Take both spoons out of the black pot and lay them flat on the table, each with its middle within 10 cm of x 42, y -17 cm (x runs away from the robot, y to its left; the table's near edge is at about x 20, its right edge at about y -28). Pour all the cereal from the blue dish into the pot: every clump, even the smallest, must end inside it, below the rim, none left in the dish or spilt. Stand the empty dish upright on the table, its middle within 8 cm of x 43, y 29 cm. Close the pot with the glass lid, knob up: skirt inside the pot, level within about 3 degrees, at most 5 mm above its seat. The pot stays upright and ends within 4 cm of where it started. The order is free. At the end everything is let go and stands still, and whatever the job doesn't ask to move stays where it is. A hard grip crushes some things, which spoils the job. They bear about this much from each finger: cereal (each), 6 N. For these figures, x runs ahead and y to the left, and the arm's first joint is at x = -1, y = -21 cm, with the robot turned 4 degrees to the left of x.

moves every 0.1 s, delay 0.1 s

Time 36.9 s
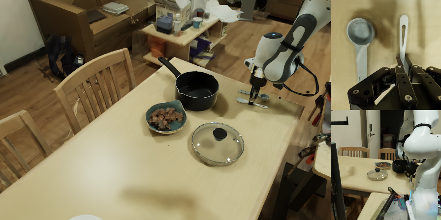C544 R603699470501600499460500408019e646537439

R488503506501501501525
R494502503500500500517
R498501501500500500508
hold
R502499499
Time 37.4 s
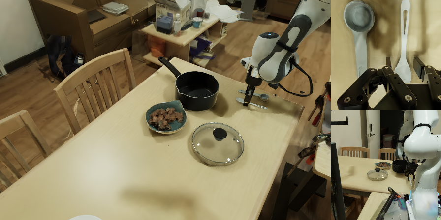C544 R599701472500600500460500408044e645538440

R502498499
R502498499
R502498499
R502498499
R502498499
R502498499
R502498499
R502498499
R502498499
R502498499
R501498499
R501498499
R500498500
R500498500
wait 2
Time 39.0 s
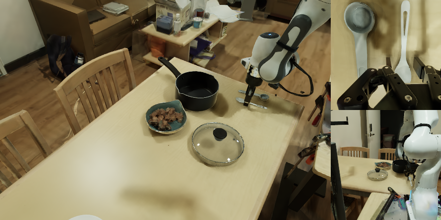C544 R600700472500600500460500408044e645538439

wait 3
R502485499
R503470499
R497447501
R491428501
R481417493
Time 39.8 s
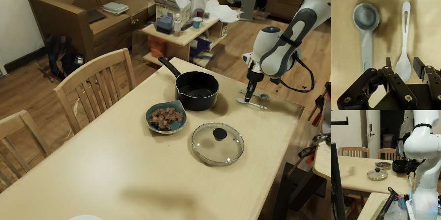C544 R599690474500600500461500408044e652532437

R475414484500500500500
R468433461500497500509
R463453444500495499509
R459477431501493499514
R456493427503493498507
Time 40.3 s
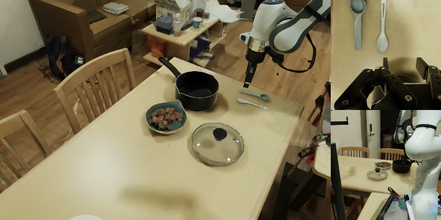C544 R588665460498600497468497405055e666521430

R453502426503492498513
R450506428504492498507
R448508430504492498512
R446510431504492498507
R447511434504493498512
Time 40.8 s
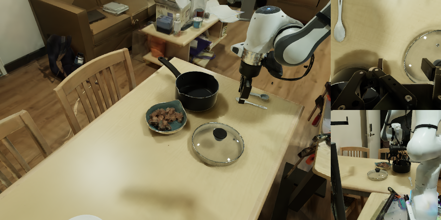C544 R573663431499600496481496402075e663523422

R449512436504493498506
R454512445504494499508
R459513453504495499500
R466513465504497499506
R472513474504499499500
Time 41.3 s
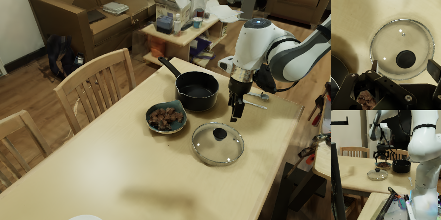C544 R560663409499600496491496400086e657527415

R479512485504500499500
R485511492504501499500
R489511496504502498500
R491510497504502498500
R492510497504502499500
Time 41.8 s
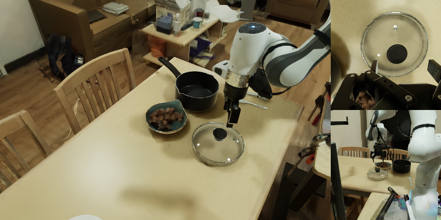C544 R557664406500600497493497400088e653530413

R492510498503502499500
R493510497503502499500
R495508497
R496504498
R498501499
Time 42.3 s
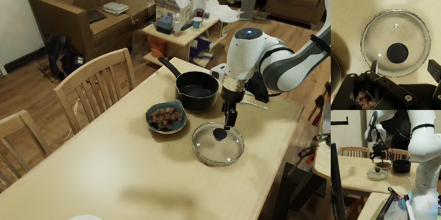C544 R555667405501600500491500400088e651532412

R500498501
R501497502
R502497502
R502498502
R503498502
R503498501
R503498500
R503498500
R503498500
R503498500
R503498500
R503499500
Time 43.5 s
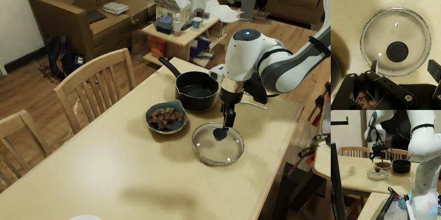C544 R555666406500600500491500400088e651533412

R503499500
R502500500
hold
hold
hold
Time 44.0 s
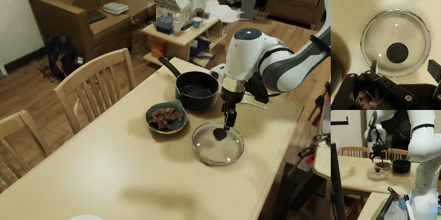C544 R556666406501600500491500400088e651533412

hold
R497512500
R496523500
R495533500
R492540499
R490541499
R490532499
R488526499
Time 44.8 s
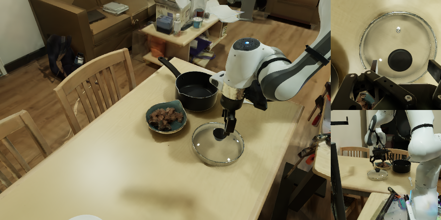C544 R557676406502600502491502400088e648536411

R487522498
R486520497498500502500
R486520497498500502500
R486519497498500502500
R487519497498500502500
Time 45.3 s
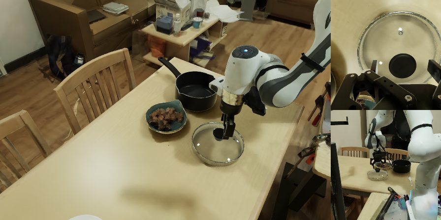C544 R557680406502600502491502400088e646538410

R487519497497501502500
R487519497497501501500
R487517497
R486514497
R486512497
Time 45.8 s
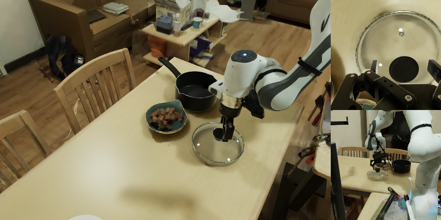C544 R557683406502600502491502400088e644540410

R487510497
R487510497
R488510497498500502460
R489509498498500502460
R492507499499500501460
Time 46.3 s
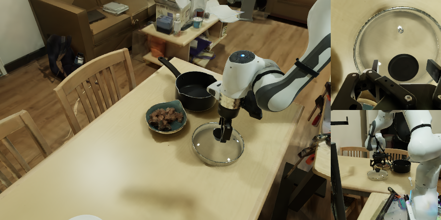C544 R555685406501600500491500400075e643542410

R496504499500500500460
R498501499500500500460
R500498499500500500460
R502498499500500500460
R502498500500500500460
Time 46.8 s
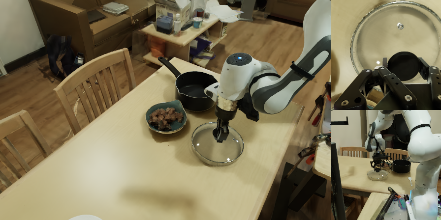C544 R554686406500600500491500400055e641543410

R502498500500500500460
R502498500
R502498500
R502498500
R502498500
R502498500
R502498500
R502498500
R502498500
R502498500
R502498500
R502498500
R502498500
R502498500
R502498500
R501498500
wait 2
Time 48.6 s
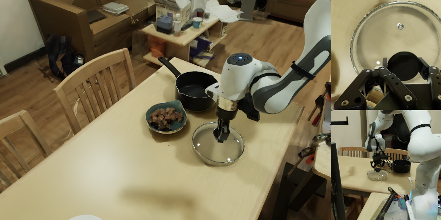C544 R555686406500600500491500400055e642542410

R499498500
R498498500
R498483499
R498469499
R509452509500505500490
R522440520501511499490
R542452539501521498490
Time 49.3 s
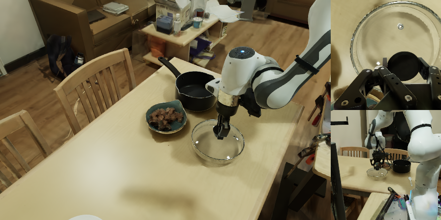C544 R554677406498600499489498401055e646538412

R559468552501530498490
R570485559501535498490
R574495561501537498490
R563506552500534500490
R552514542500530501490
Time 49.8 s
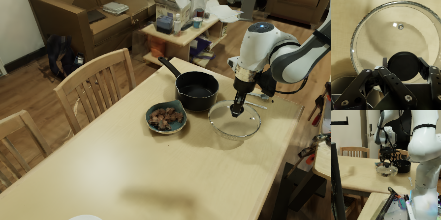C544 R576671428501600500453501412055e658526417

R531525525500521501490
R514533513500513501490
R500531505500508502490
R492530503501504502490
R489524503
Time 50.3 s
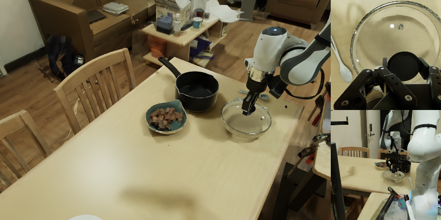C544 R587680433501600499438500421055e659525419

R488519504
R487515505
R486513505
R485510505
R485508505
